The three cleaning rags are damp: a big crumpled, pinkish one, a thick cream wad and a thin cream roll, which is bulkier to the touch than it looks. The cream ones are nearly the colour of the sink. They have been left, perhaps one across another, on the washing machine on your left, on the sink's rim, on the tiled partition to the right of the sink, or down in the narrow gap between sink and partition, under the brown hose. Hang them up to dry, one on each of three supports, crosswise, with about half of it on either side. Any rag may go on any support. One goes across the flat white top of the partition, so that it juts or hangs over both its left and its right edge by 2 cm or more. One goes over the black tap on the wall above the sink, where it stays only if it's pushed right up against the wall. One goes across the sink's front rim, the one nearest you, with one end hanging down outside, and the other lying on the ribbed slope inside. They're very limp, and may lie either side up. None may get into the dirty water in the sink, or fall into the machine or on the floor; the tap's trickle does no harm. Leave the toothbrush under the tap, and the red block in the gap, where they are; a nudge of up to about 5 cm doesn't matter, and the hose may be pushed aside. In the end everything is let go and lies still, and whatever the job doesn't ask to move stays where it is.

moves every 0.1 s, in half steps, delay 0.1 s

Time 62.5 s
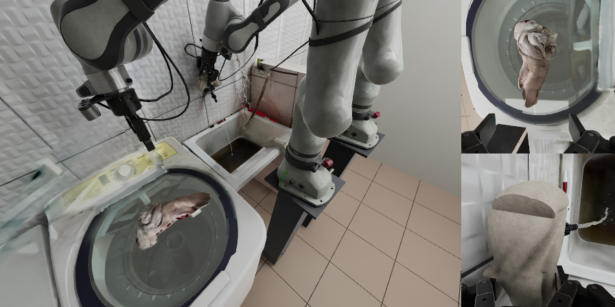C545 R460598482473594522565534432064e592502449 L427594353514597483440522576088e531487364

R499520504509506489490
R502512507505502494490
R502508507
R502506507
R503506505
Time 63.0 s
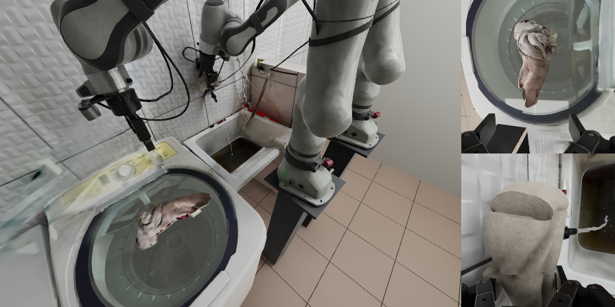C545 R459599482476594524565534432064e590504448 L427594353514597483440522576088e531487364

R503506505
R503506505
R503506505
R503504505
R503504505
R503504505
R503504505
R502504504
R502504504
R502504504
R502504504
R502502504
R502502504
R502502504
R502502504
R502502504
R502502504
R503502503
R503502503
R504502501
R504500501
R504500501
R506500500501502498514
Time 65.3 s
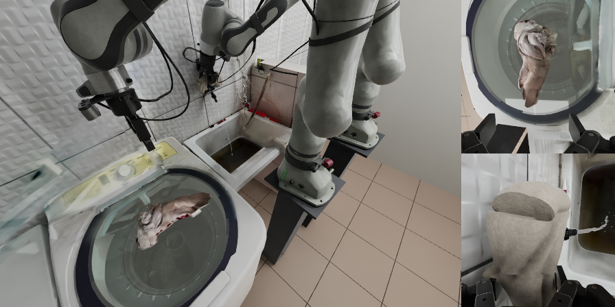C545 R460599482476594525565534432064e590503448 L427594353514597483440522576088e531487364

R504500498501502498514
R505502497501502498519
R502498494500500500513
R501496490499500502509
R502498491499500502505
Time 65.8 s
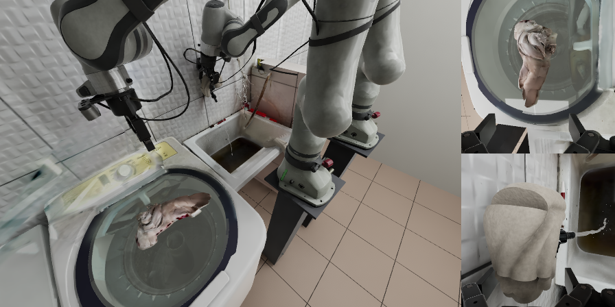C545 R461600482477594525565534432083e590503447 L427594353514597483440522576088e531487364

R499498492499500502505
R498498493
R497496495
R497496495
R498496493
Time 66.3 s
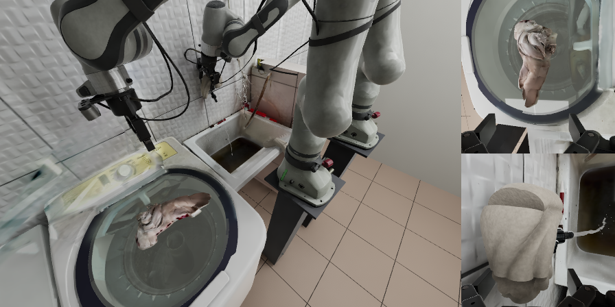C545 R461600482477594525565534432088e590503447 L427594353514597483440522576088e531487364

R500496494
hold
hold
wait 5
R497492495
R495484488
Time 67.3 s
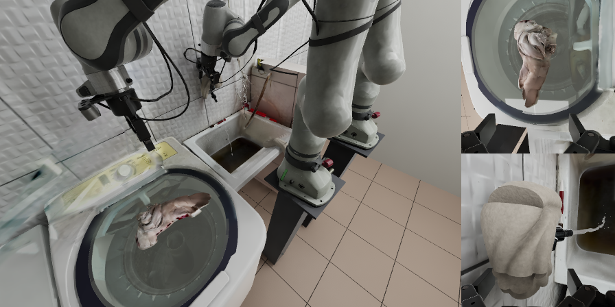C545 R461600481476594525565534432088e591503447 L427594353514597483440522576088e531487364

R491478482
R491478479
R486466470
R480452459
R492440448
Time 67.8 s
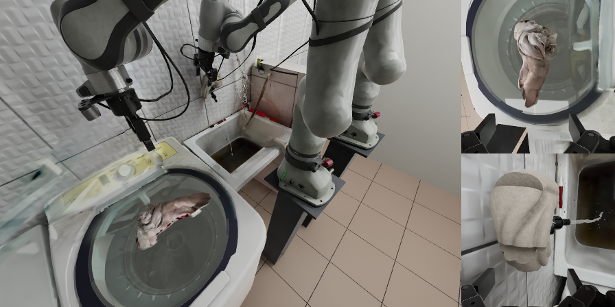C545 R458591474476594525565534432088e592501444 L427594353514597483440522576088e531487364

R507440446
R537444447
R558446444
R569448443
R566448444
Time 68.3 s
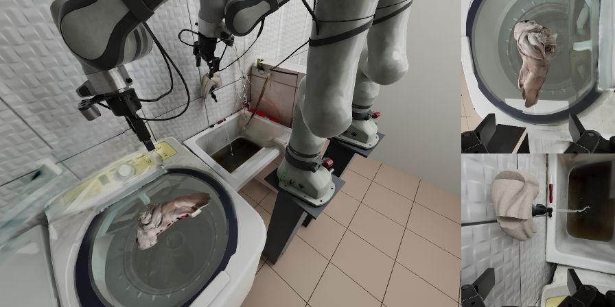C545 R468576459477594525565534432088e601494439 L427594353514597483440522576088e531487364

R536472467
R509494492
R492510506
R492504503
R496496499
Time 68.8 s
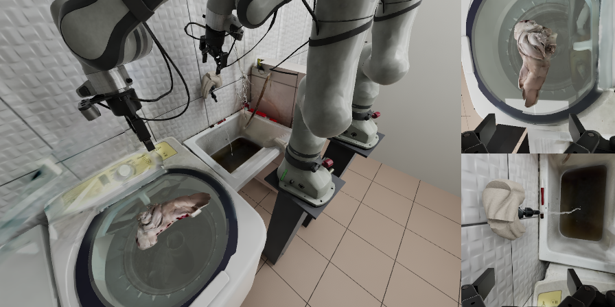C545 R472572455476594525565534432088e608490437 L427594353514597483440522576088e531487364

hold
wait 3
R500502503e500500500
R505500512501498498500e502498501
R512496523e507496504
R520490535501498496500e513494506
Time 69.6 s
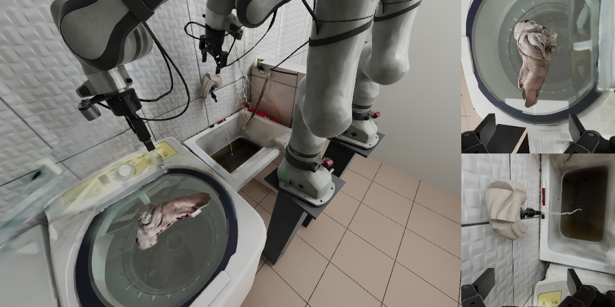C545 R473572457477594525565534432088e609490437 L427594353514597483440522576088e531487364

R531486544501496496500e520492507
R535486551501496493500e523490507
R543486560501494493500e526490506
R548484567501494493500e529490506
R557480575501494493500e536488507
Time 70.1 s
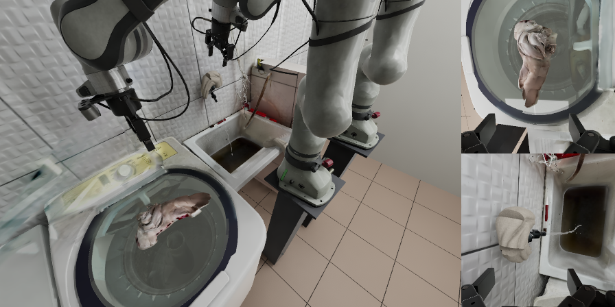C545 R484568474482595526571531436088e615488439 L427594353514597483440522576088e531487364

R566482577501492490500e537488506
R572480579499490489500e539488504
R579480580498490490500e541488501
R587478582498490490500e547488498
R597480580498490490500e549488495
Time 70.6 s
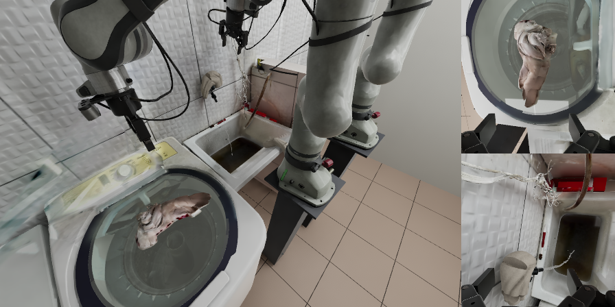C545 R501563494489596525578524442088e624485440 L427594353514597483440522576088e531487364

R603480577496488489500e547490491
R609482572495488490500e550490485
R613480568495486490500e551492480
R618482559494484492500e550494475
R622484551492484494500e549496471
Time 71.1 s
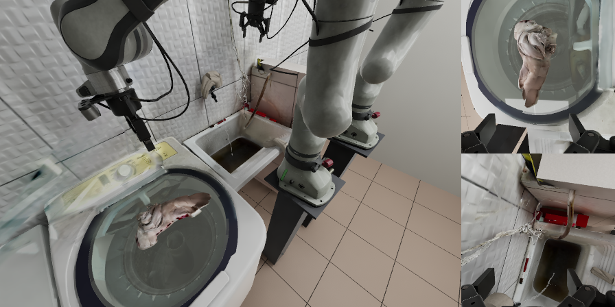C545 R530558514495598520586514452088e636483436 L427594353514597483440522576088e531487364

R626484547492484494500e548498465
R626486537491484495500e544500461
R624488527491484498500e542502457
R625490520493482499500e539504451
R624492511492480501500e535508446
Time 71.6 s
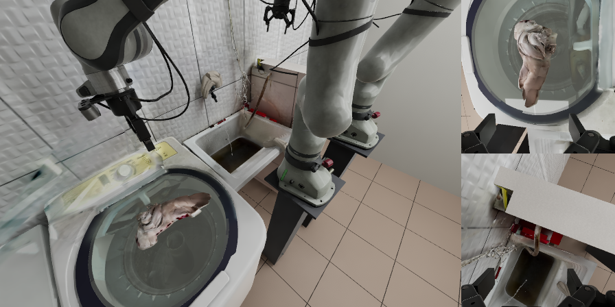C545 R567554524497599512594507466088e647483425 L427594353514597483440522576088e531487364

R621492500490480502500e528510442
R617492495492480503500e521512442
R611496487495480506500e518514436
R603498478496478507500e512518434
R599500474495478509500e505520436
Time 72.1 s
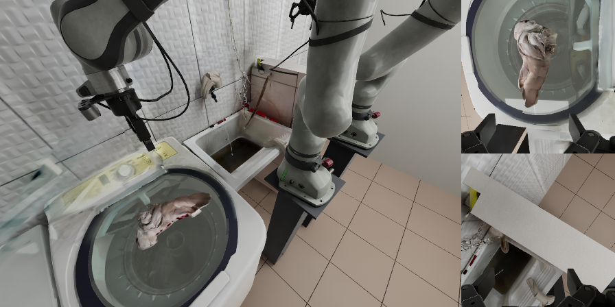C545 R596552522491599505598510485088e652487410 L427594353514597483440522576088e531487364

R591500470495478509500e498520438
R583500468499478510500e491522440
R575502461501480511500e486526436
R568504458502480513500e482528435
R561506460502478513500e476528442
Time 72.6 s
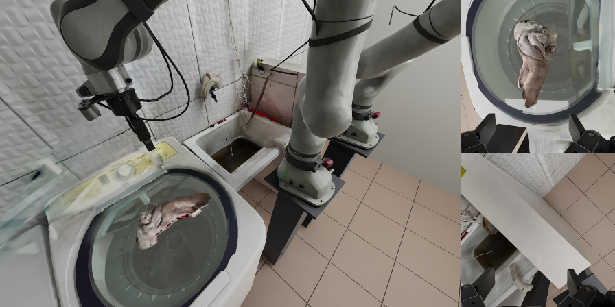C545 R616553513481598501598519505088e650493395 L427594353514597483440522576088e531487364

R554506462505478512500e472528447
R546506458507480511500e466530447
R541506458508482512500e463532448
R534508460508482512500e461532453
R530508465511482512500e460530461
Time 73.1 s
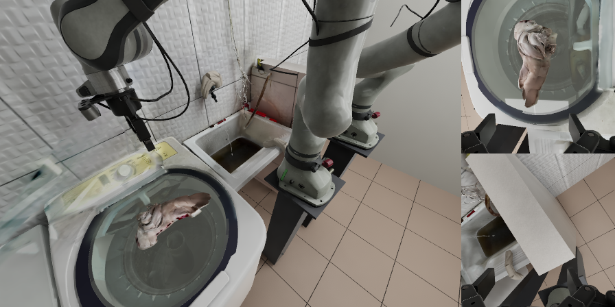C545 R627554504471596502593528523088e643499384 L427594353514597483440522576088e531487364

R524508465512482510500e460530463
R520508467512484510500e460532466
R516508469511484509500e460528473
R514506475510486506500e462524480
R509506477510488506500e462524480
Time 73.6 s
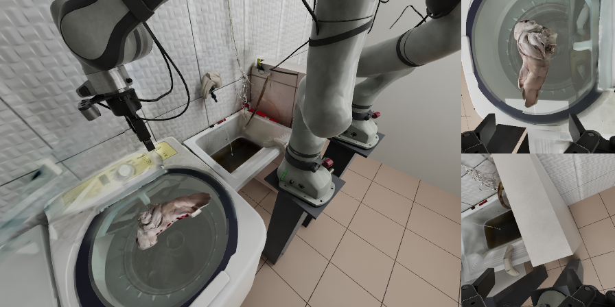C545 R632555496462592507586532540088e634506377 L427594353514597483440522576088e531487364

R507506480510488506500e465524483
R507508482510490506500e468522486
R506504487509492505500e472520489
R503504487507494504500e475518489
R502504488506496502500e480514493
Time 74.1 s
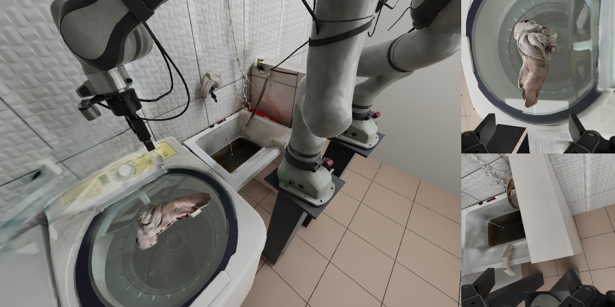C545 R633556492457590511580533551088e628511374 L427594353514597483440522576088e531487364

R501504493504496501500e484512494
R501502496e490506497
Re494502500
hold
hold
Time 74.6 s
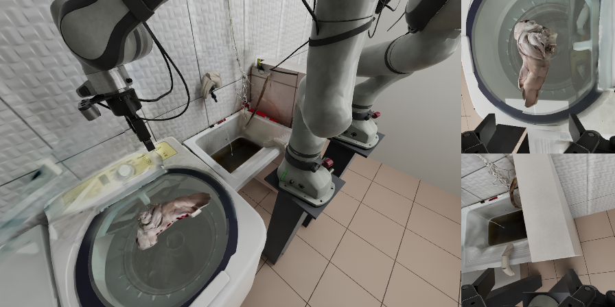C545 R633556491456589512579532553088e626512373 L427594353514597483440522576088e531487364

hold
hold
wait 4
L500508500e500500500
L507532498503500503500e501500498
L515564497506502505500e503500497
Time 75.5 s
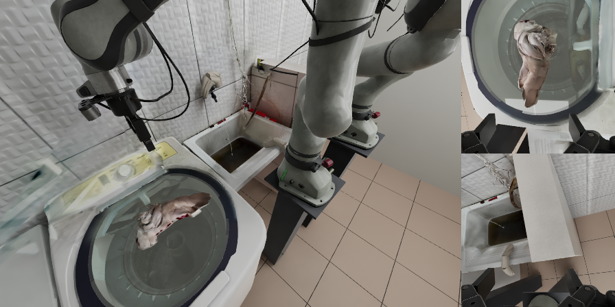C545 R633557491456589512579532553088e625512373 L428595353514598483439522577088e531487364

L528592492509504508500e504498495
L539604491511506509500e508498494
L552608492509504511500e509496492
L563608493511502512500e509496492
L572600493510502513500e511496493
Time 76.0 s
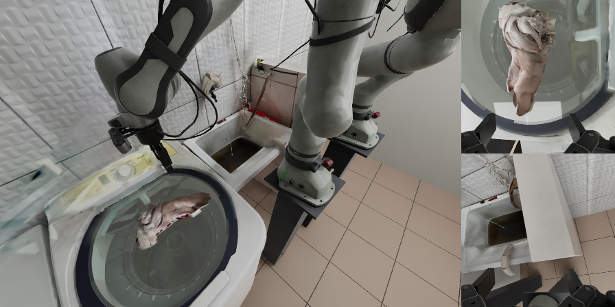C545 R633557491456589512579532553088e625512373 L439622351506599491441511580088e531487363

L576588494508502512500e511496493
L575572495507502511500e510498495
L565556498505500510500e507498495
L552538494503498508500e507498495
L532520496e505498497
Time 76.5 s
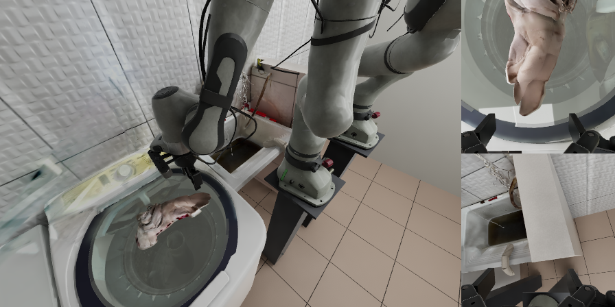C545 R633557491456589512579532553088e625512373 L457640349497600497440501580088e533487361

L511506499e503500500
hold
hold
hold
hold
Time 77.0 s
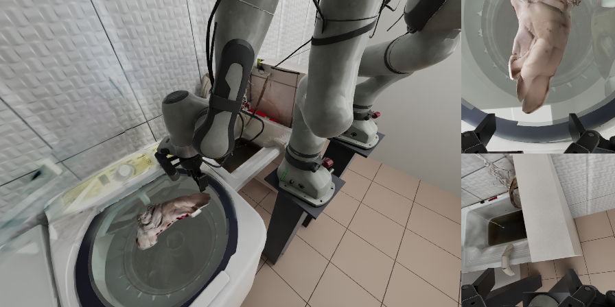C545 R633557491456589512579532553088e625512373 L458641349496600497440500580088e531488362

hold
L501530498497500513500
L502560494493500523500
L509574492491500526500
L501568493492500522500
L490554497493500518500
L497550495495498512500
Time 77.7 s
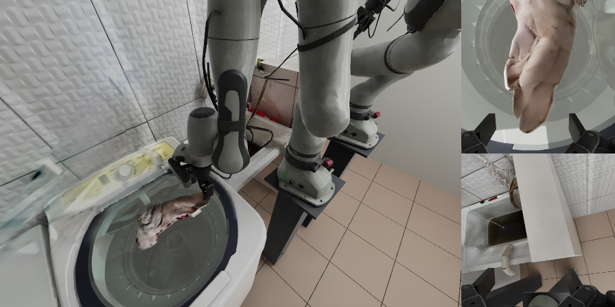C545 R633557491456589512579532553088e625512373 L458656348478597491441494580088e517494365

L494540498499498507500
L488530498
L488528498
L493524499
L496518505
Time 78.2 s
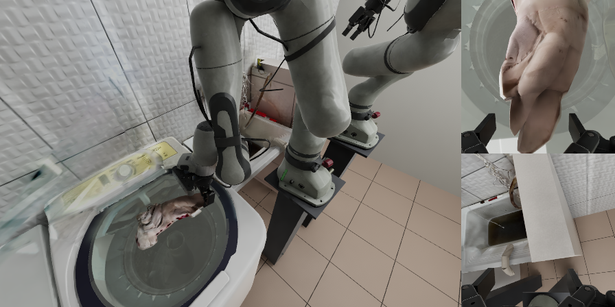C545 R633557491456589512579532553088e625512373 L457664346475596490440493580088e504503367

L496516502
L496514502
L495516503
L495516503
L496514502
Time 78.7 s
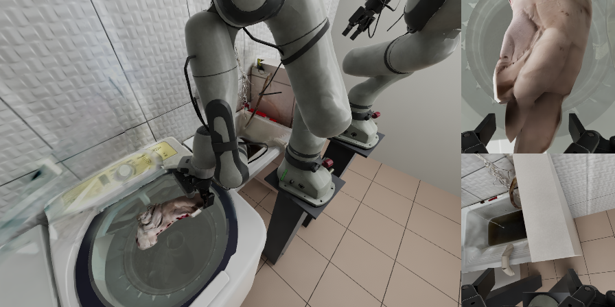C545 R633557491456589512579532553088e625512373 L456667346475596490440493580088e501506367

L499508502
L500504503
L500504503501500498460
L500504503501500498460
L499504504500502500460
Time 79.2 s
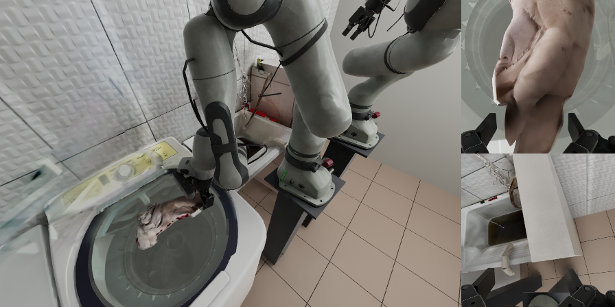C545 R633557491456589512579532553088e625512373 L456666345475596489440493580074e501506367

L499508510501502498460e493506502
L500500500500500500460
L500500500500500500460
L500502503500500500460
L500502503500500500460
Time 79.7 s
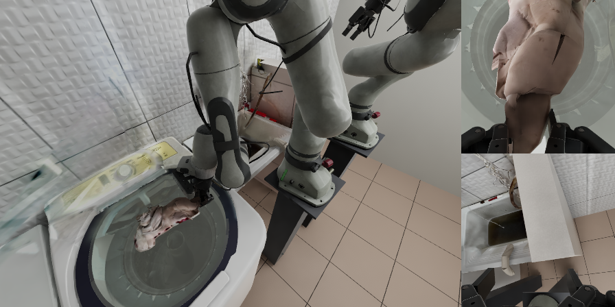C545 R633557491456589512579532553088e625512373 L457665344475596489440494580040e503504366

L500502503500500500460
L500502503500500500460
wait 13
L500482500
L500464500
L500438500508500491490
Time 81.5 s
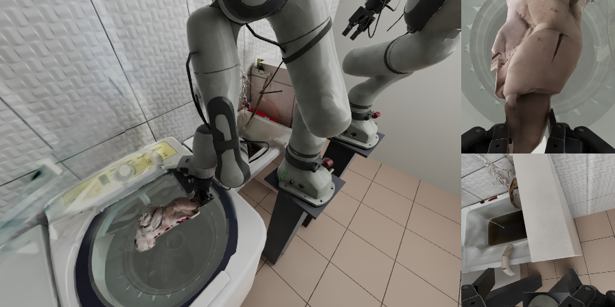C545 R633557491456589512579532553088e625512373 L456661345476597490440494580040e509500363

L500426497514502483490
L493416489521504476490
L493416486523504473490
L496448505519504477490e560476475
L493456505513502485490e542482494
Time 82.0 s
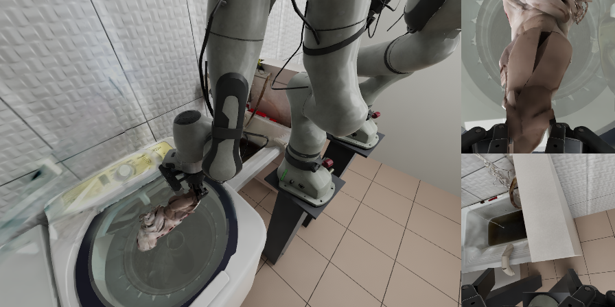C545 R633557491456589512579532553088e625512373 L456648345491600502440493580040e524491353

L498474496
L507506501
L503506500
L498494493
L501496496
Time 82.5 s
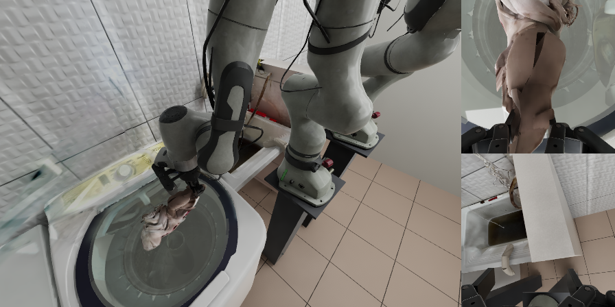C545 R633557491456589512579532553088e625512373 L455645344493600504440493580040e528489352

hold
hold
hold
hold
hold
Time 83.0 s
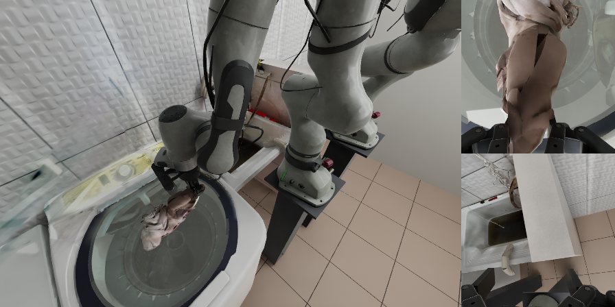C545 R633557491456589512579532553088e625512373 L455645344494600504440493580040e528489353

hold
hold
hold
L494462500506500490490
L489426501514500480490
L482396500518500473490
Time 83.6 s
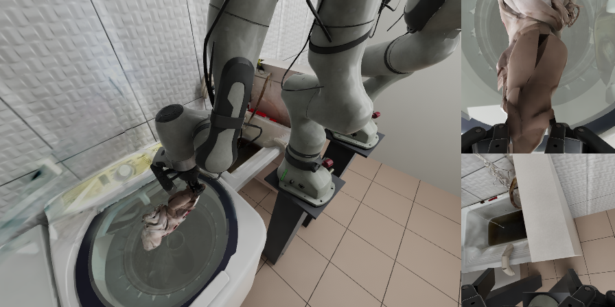C545 R633557491456589512579532553088e625512373 L454635344503600509439494579040e531488354

L486404504518500473490
L489418507518498473490
L486414507519498474490
L488408514518498476490
L489410519515498479490
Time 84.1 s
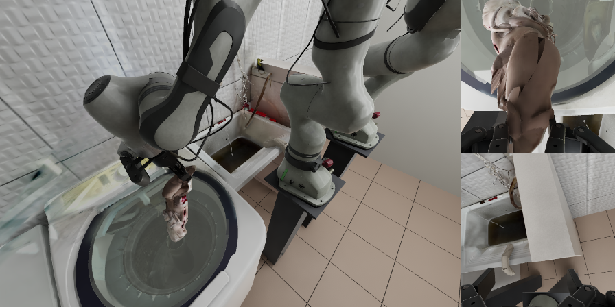C545 R633557491456589512579532553088e625512373 L452612346525594524437497577040e534487355

L493412523514496480490
L495412527514496480490
L494412529514496480490
L494412529514496480490
L494448519508498488490
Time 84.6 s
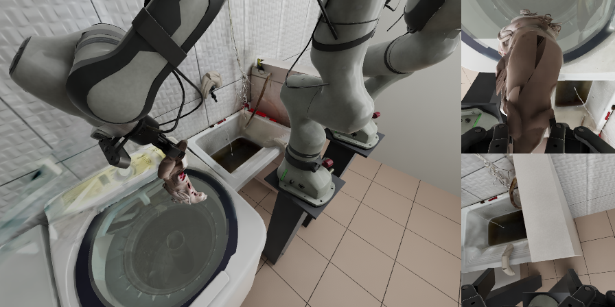C545 R633557491456589512579532553088e625512373 L452592351538586534434500575040e533487354

L495484509
L499508504
L497504503
L496498502
hold
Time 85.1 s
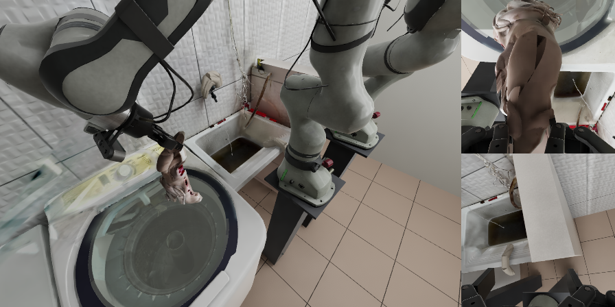C545 R633557491456589512579532553088e625512373 L451590352540585535434500575040e531488353

hold
hold
hold
hold
hold
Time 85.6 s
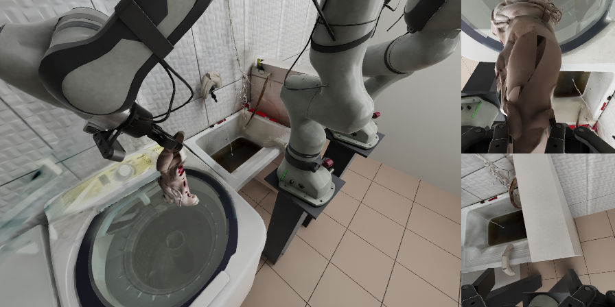C545 R633557491456589512579532553088e625512373 L451590352540585535434500575040e531488353

hold
hold
hold
hold
hold
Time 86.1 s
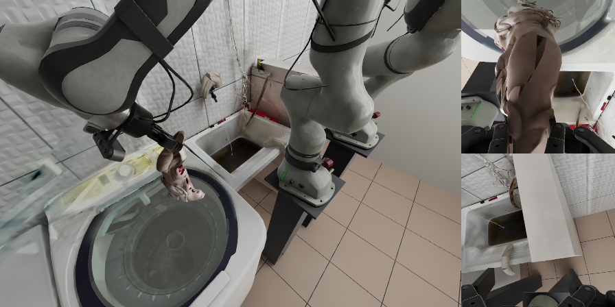C545 R633557491456589512579532553088e625512373 L451590352540585535434500575040e531488353

hold
hold
hold
hold
hold
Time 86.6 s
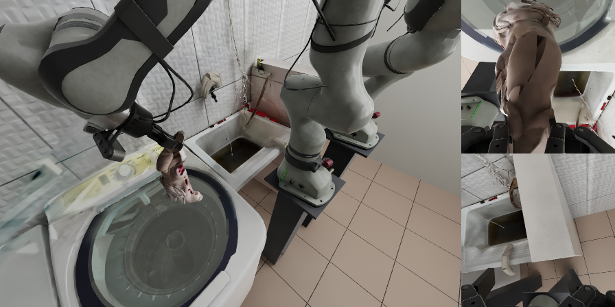C545 R633557491456589512579532553088e625512373 L451590352540585535434500575040e531488353

hold
hold
hold
hold
hold
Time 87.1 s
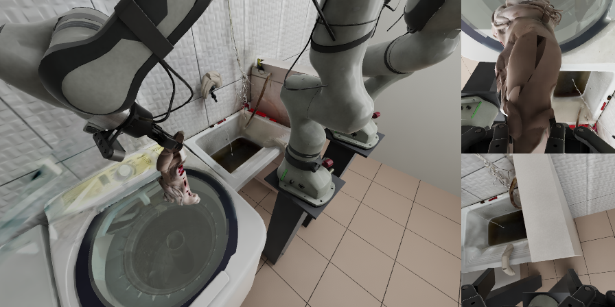C545 R633557491456589512579532553088e625512373 L451590352540585535434500575040e531488353

hold
hold
hold
hold
hold
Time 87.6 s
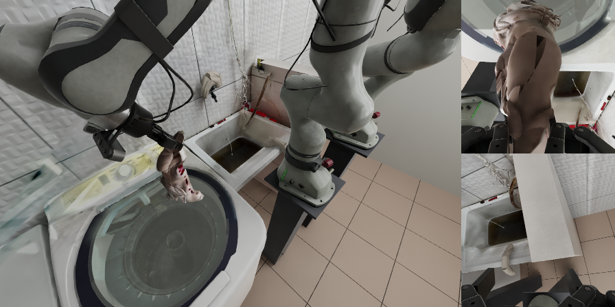C545 R633557491456589512579532553088e625512373 L451590352540585535434500575040e531488353

hold
hold
hold
hold
hold
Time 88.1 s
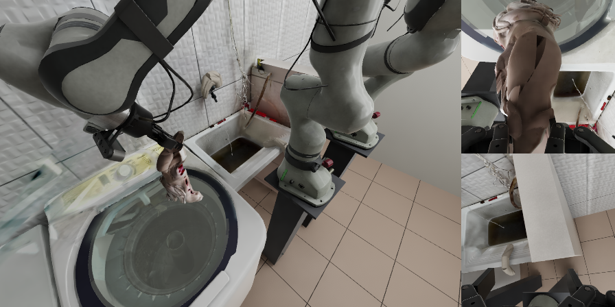C545 R633557491456589512579532553088e625512373 L451590352540585535434500575040e531488353

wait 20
L500500506e502500501
L499496523497500500490e505498510
L498492546494500500490e510494519
L500486571490500502490e518490531
L503484589487500502490e527488539
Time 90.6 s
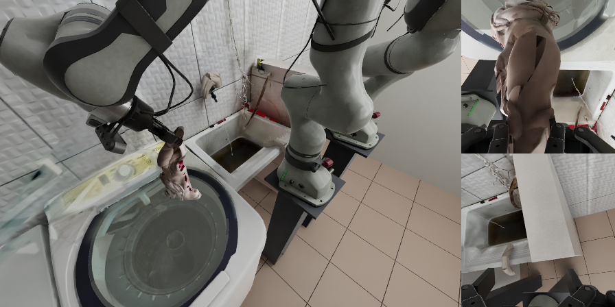C545 R633557491456589512579532553088e625512373 L450587363540586531434503575040e534487357

L508482604486500504490e533488541
L514480619486500504490e540488539
L525476631486498507490e551488538
L538474640487498510490e560488535
L553472648488498511490e569490527
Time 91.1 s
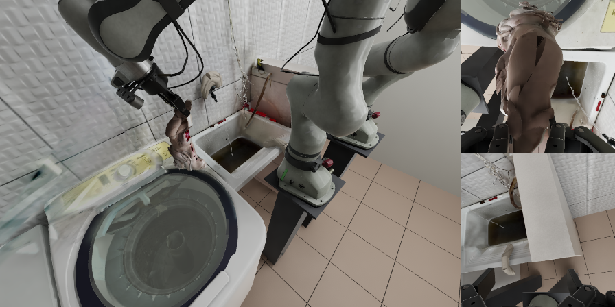C545 R633557491456589512579532553088e625512373 L455582393536591521434509575040e544484365

L567470649489498509490e571492516
L578470646492498509490e571494503
L595468641495496512490e574498490
L612468634498496512490e579500475
L623466623502496510490e574502463
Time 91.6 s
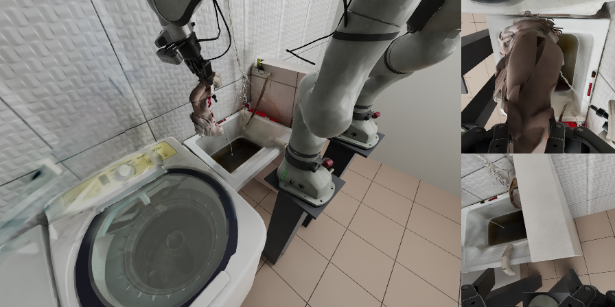C545 R633557491456589512579532553088e625512373 L481571436526595516432506573039e563483364

L628468612505496507490e559506453
L634470596506496505490e549508442
L640470580506496502490e541510433
L639470565507496501490e531512429
L635472552508496499490e518514429
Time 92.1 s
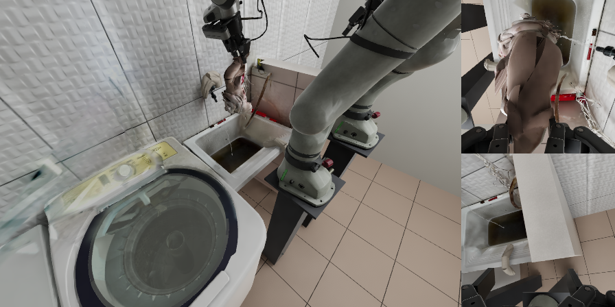C545 R633557491456589512579532553088e625512373 L518562459524595522431501572039e574485351

L628476538508496497490e510516430
L617478526507498495490e500516435
L601480517507498495490e493514444
L586484510507498495490e490514450
L570488501505498494490e491512458
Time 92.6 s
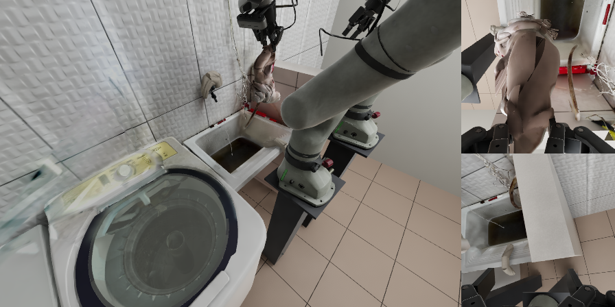C545 R633557491456589512579532553088e625512373 L546557465528592527430500571039e574488338

L548492499e492510469
L526496501e495504485
L509500502e498502493
hold
hold
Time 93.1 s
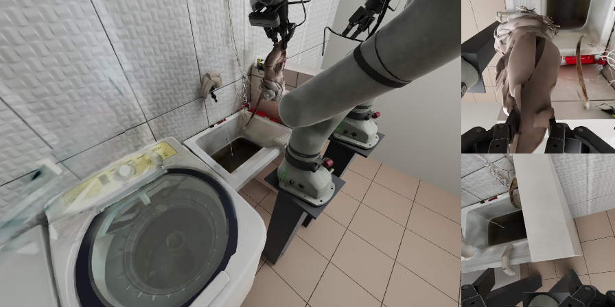C545 R633557491456589512579532553088e625512373 L551556465529592528430500571039e573490333

hold
hold
hold
hold
hold
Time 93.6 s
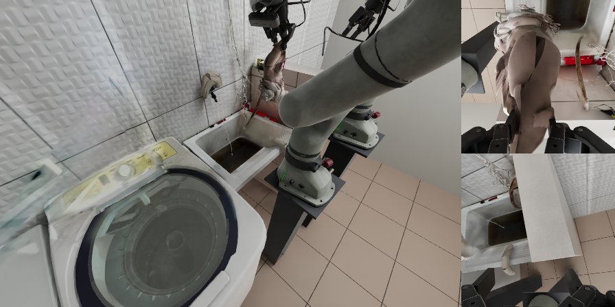C545 R633557491456589512579532553088e625512373 L551556465529592528430500571039e573490333

hold
hold
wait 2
L511500528503500497490
L520500557504500495490
L527500576505500494490
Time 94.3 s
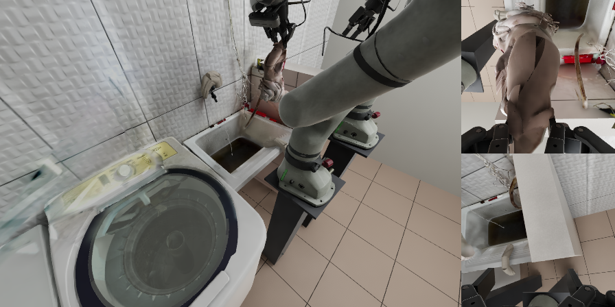C545 R633557491456589512579532553088e625512373 L553556472530591530429500571039e572488337

L514500549
L513496543503500497490
L518496552504500495490
L527500576504502495490
L515502547
